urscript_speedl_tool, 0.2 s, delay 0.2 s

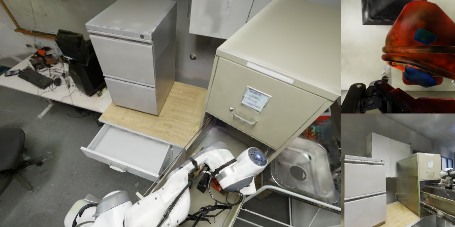R 275 884 279, -4 100 5, 61 -1 79, 82. Camera 1110, 0 77 63, 100 0 0

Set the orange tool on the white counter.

speedl(in_tool([0.000, 0.000, 0.000, 0.00, 0.00, 0.00]), a=5)
rq_move(2)
